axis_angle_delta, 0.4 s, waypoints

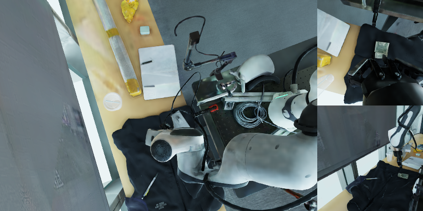R 517 -69 107, -23 -10 -97, -27 96 -4, 36. Camera 588 -75 1076, -5 -15 -99, -95 32 0

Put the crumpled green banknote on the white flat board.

position: 0.3 2.6 -0.6; rotation: 0.23 0.45 -0.86 6.1; gripper: 3.6
